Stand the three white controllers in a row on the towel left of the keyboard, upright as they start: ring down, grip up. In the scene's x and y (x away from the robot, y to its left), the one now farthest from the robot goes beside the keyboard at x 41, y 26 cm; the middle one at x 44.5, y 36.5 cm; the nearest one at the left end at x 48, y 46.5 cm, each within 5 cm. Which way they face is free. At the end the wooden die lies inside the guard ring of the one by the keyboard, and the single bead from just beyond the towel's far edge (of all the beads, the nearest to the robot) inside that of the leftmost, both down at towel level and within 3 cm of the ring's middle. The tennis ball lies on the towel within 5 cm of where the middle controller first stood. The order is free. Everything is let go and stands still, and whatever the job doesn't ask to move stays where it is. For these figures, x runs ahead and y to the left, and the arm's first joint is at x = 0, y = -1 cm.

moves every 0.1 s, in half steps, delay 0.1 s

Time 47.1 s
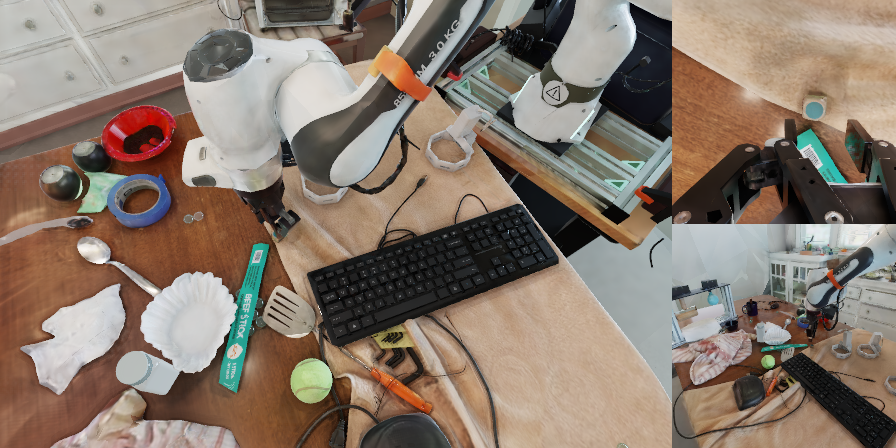C562 R475646322500600500574500433040e569522366

R504500502
R504500502
R504500502
R504500502
R504500502
R504500502
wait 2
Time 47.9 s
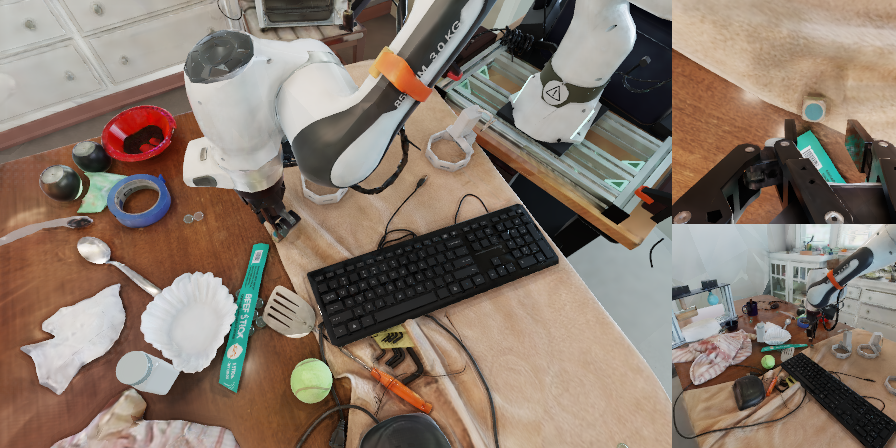C562 R475646322501600500574500433040e569522365

hold
hold
hold
hold
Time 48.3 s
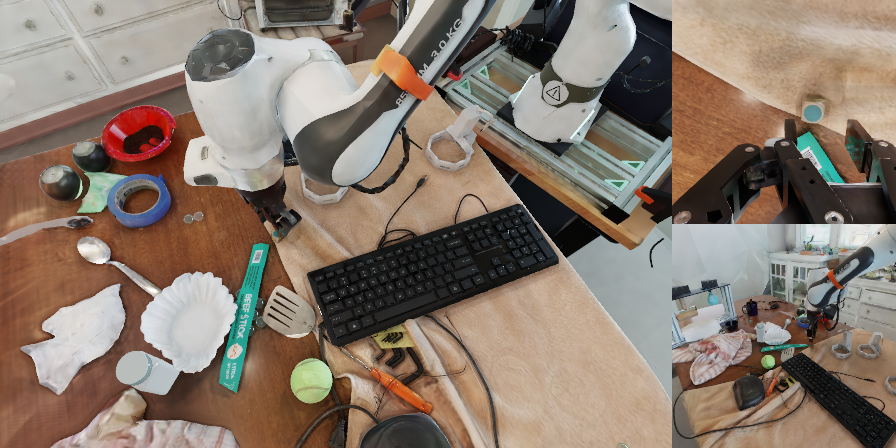C562 R475646322501600500574500433040e569522366

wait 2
R498518500500502502500
R500534500500504502500
R498544500500506502500
R496548500500506502500
R490544498
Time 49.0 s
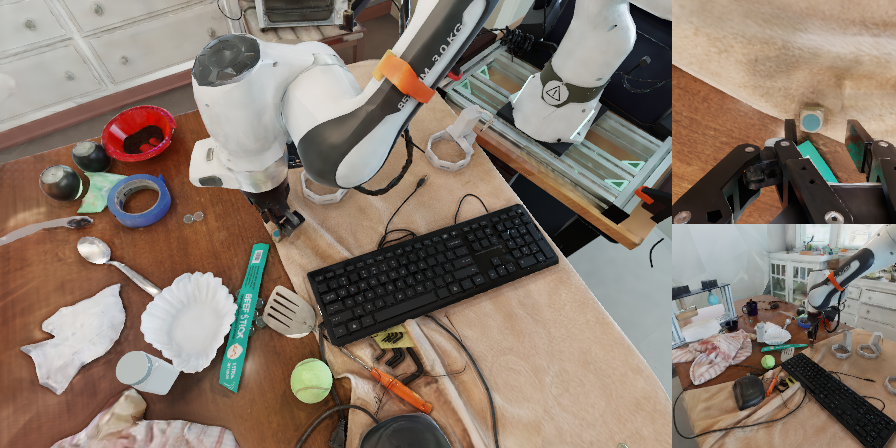C562 R477649323501600501572500431040e569522365

R488540496
R486536494498504504500
R486536494
R486536496
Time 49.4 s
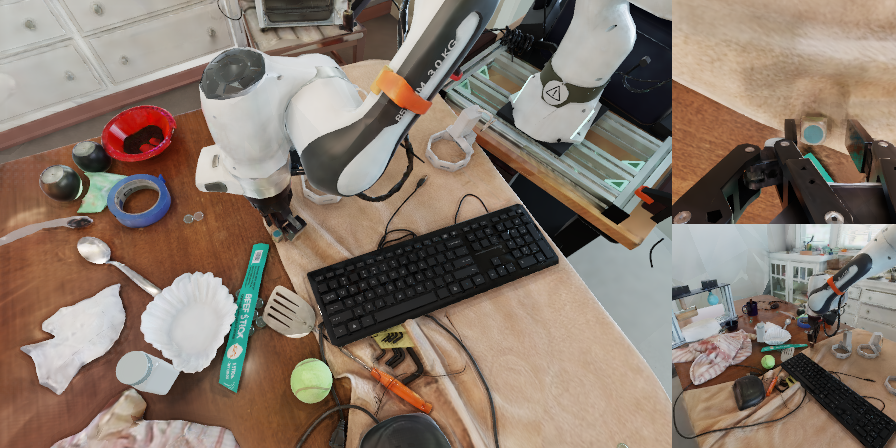C562 R477652323501600501571500430040e568524365

R488532496500504502500
R488528496
R486524494
R484520494
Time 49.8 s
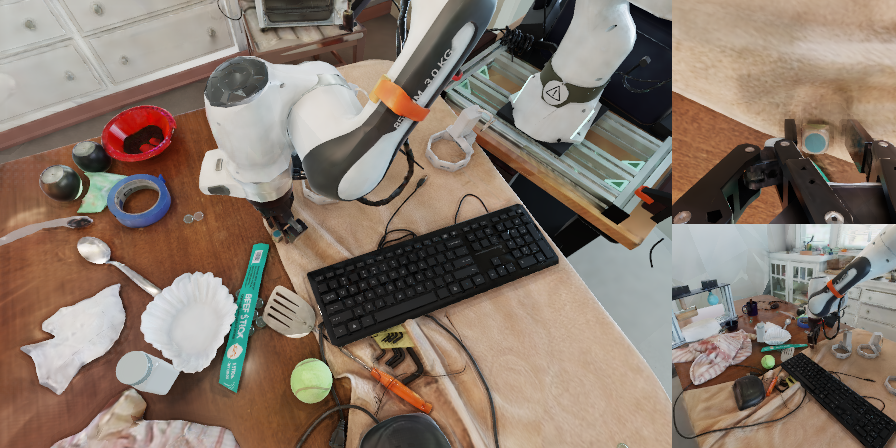C562 R478655324501600501570500429040e567525364

R484518492
R484518492498500504460
R484516492498500504460
R486516494498500502464
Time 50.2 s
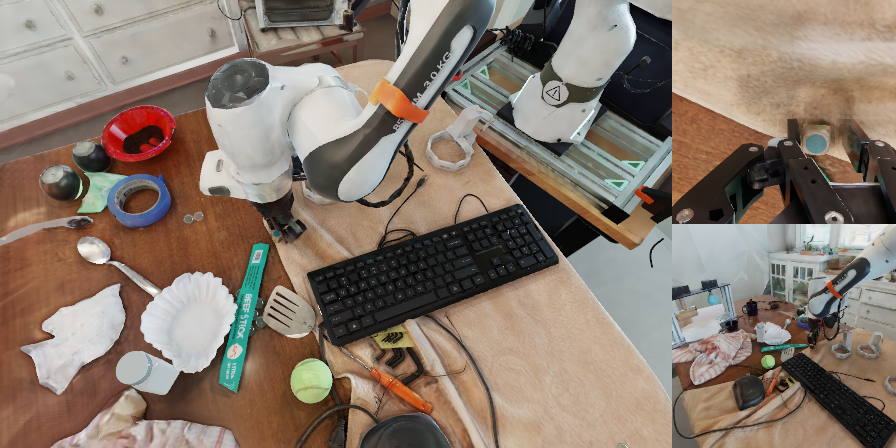C562 R477656323500600500570500428026e567525364

R488512494500500502474
R490506496500498500480
R492506496500498500480
R496506498500498500480
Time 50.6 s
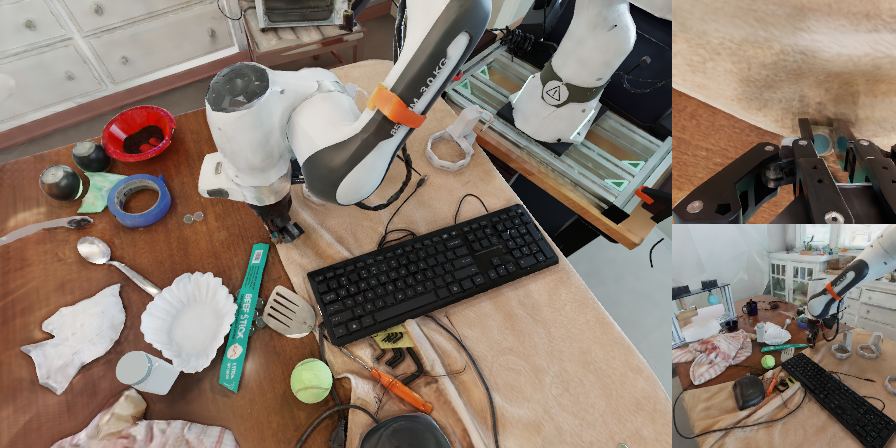C562 R476656323500600500570500428020e567526364

R498506500
R500506502
R502506502
R502506502
R502506502
R502506502
R502506502
R502506502
R502506502
R502506504
R502506504
R502506504
R502476502
R504446502
R516420498
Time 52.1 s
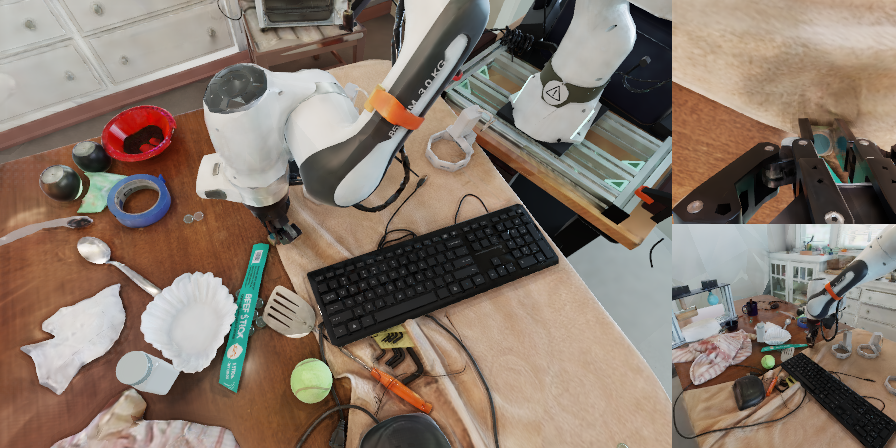C562 R475656322499600500570501428020e567526364

R532398496
R562398490
R588408489
R612432489504500494490
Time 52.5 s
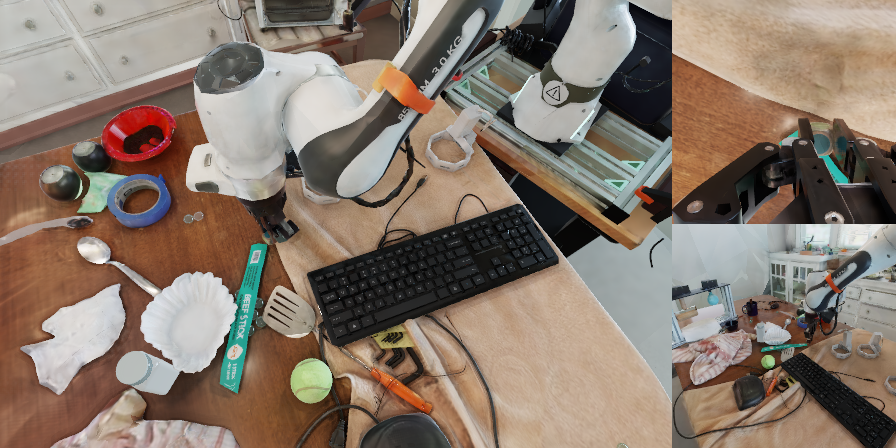C562 R476645317498600498570500429020e571522364

R626454491504500494490
R630468495506500496490
R626474495
R620476495
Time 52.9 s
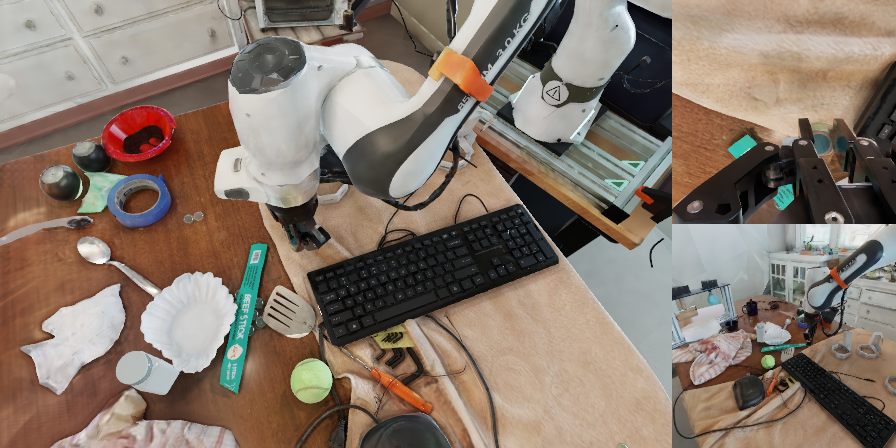C562 R491643312501600499570499429020e578515364

R618476495
R616476493
R616474493
R616474491
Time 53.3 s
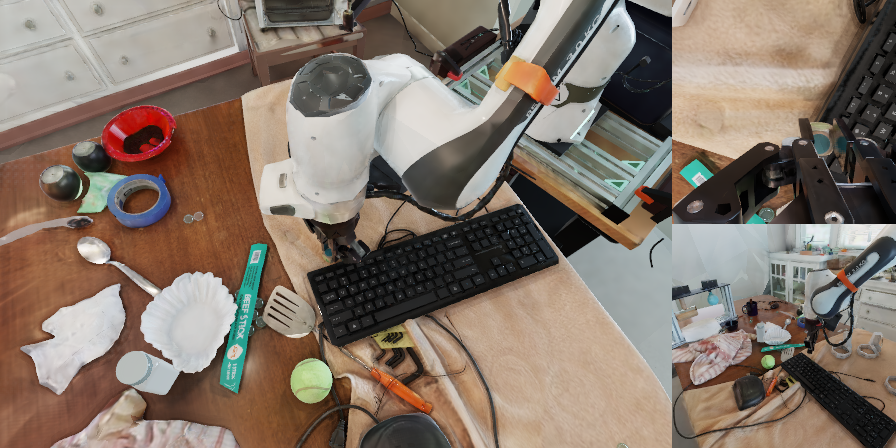C562 R505643307501600500570499428020e584511364

R616474491
R614476491
R614476491
R612476491
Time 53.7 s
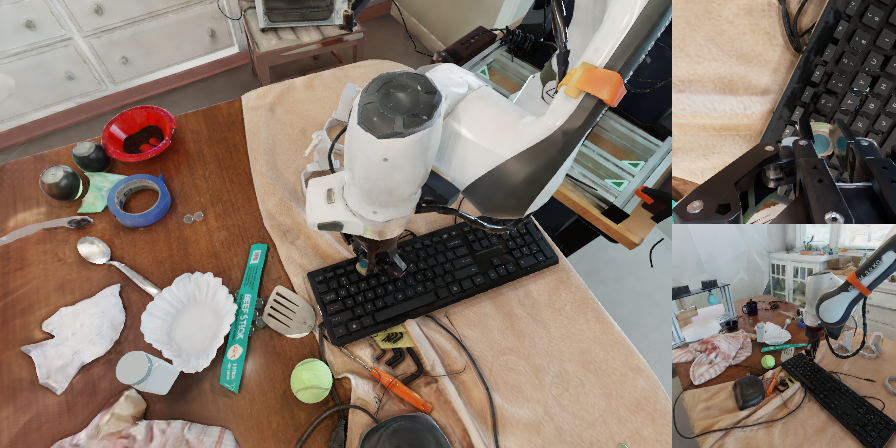C562 R519643301501600500570499428020e590507364

R612476491
R610476491
R610476491
R608478491
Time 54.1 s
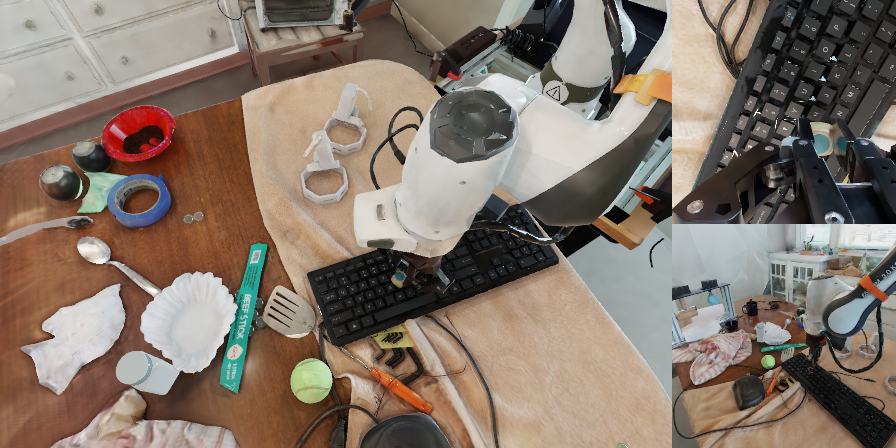C562 R535642295501600500570499428020e596504364

R608478493
R606478493
R606478493
R604478493
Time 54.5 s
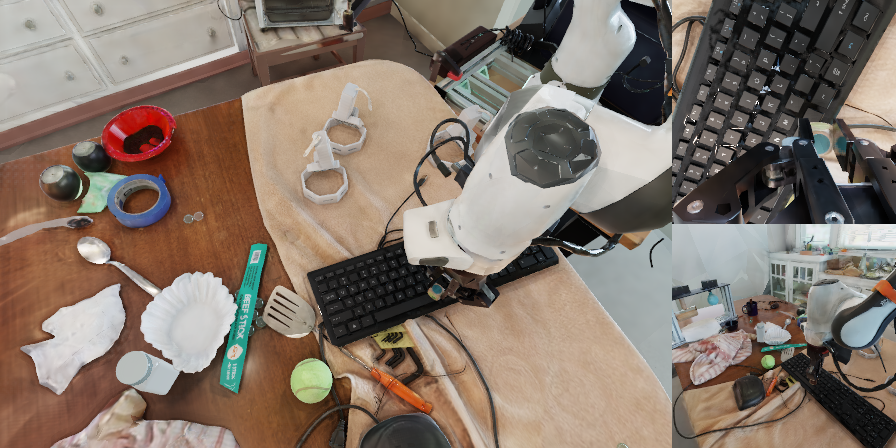C562 R548642290501600500570499428020e600503364

R602478491
R602478491
R600480493
R600480493
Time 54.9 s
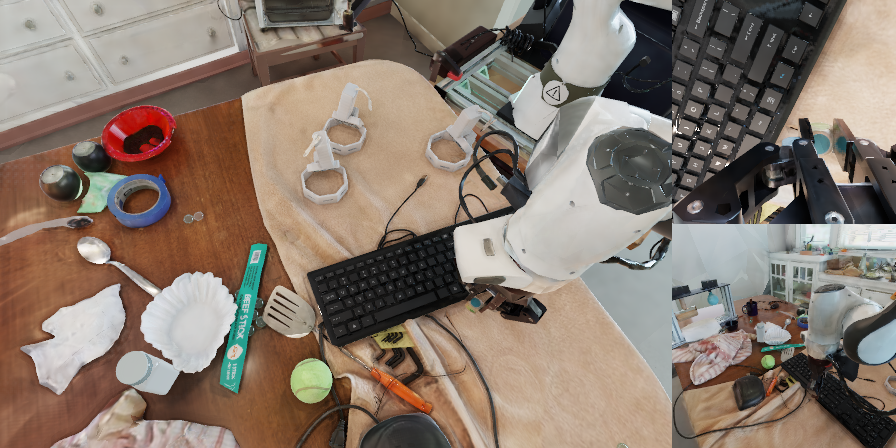C562 R562642285502600500570499428020e604502364

R598480493
R596488493
R594494493
R582514497
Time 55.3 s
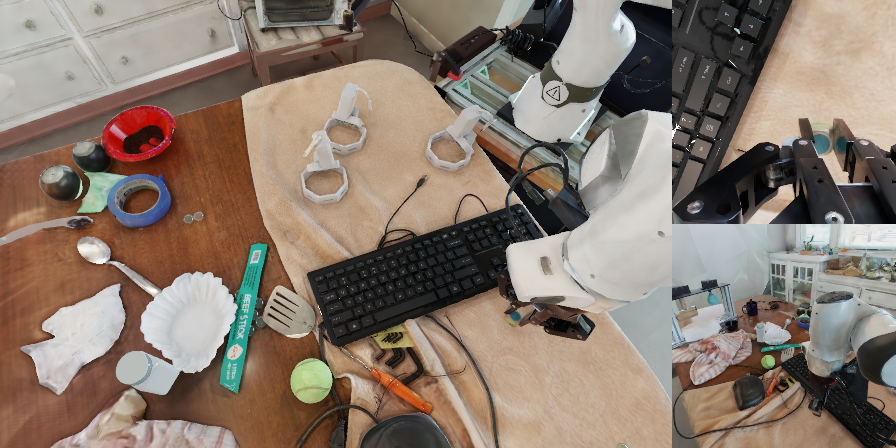C562 R577643280502600500570499428020e608501363

R568528501
R546532506
R526540512
R512540514
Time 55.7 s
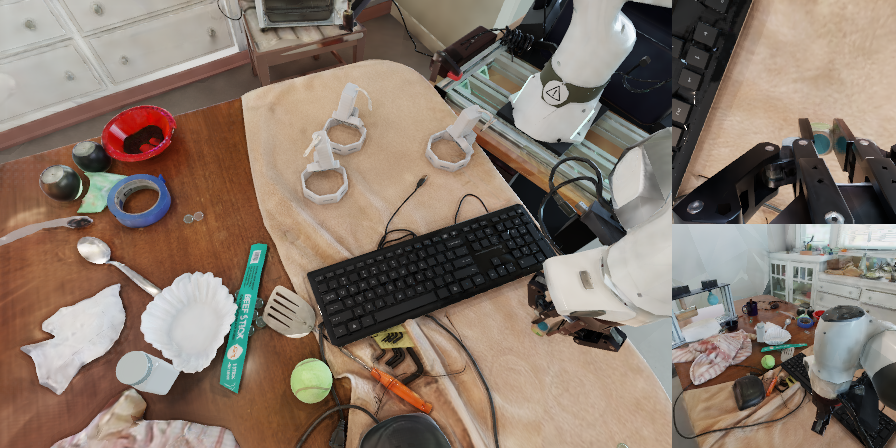C562 R585647278501600500570499428020e609503360

R506536514
R504532514
R504524514
R504516512
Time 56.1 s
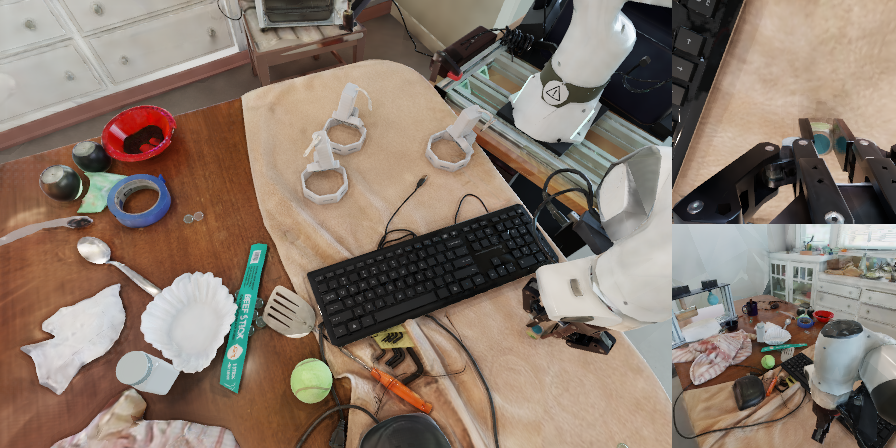C562 R586654278501600500569499428020e608505356

R504508512
R502504510
R502506510
R502512510
